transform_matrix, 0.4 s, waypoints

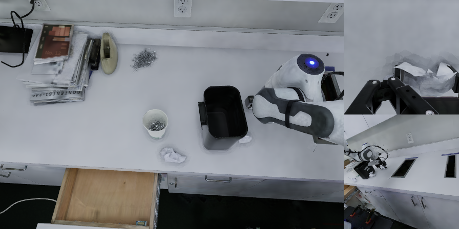R 670 56 16, 20 2 -98, -17 98 -1, 66. Camera 227 397 792, 45 0 -89, 1 -100 0
matrix: -0.965 -0.175 0.195 0.670 -0.174 0.985 0.020 0.056 -0.196 -0.015 -0.981 0.016; gripper: 0.066

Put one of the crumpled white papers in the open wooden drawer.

matrix: -0.964 -0.174 0.201 0.670 -0.174 0.985 0.020 0.056 -0.201 -0.016 -0.979 0.014; gripper: 0.026
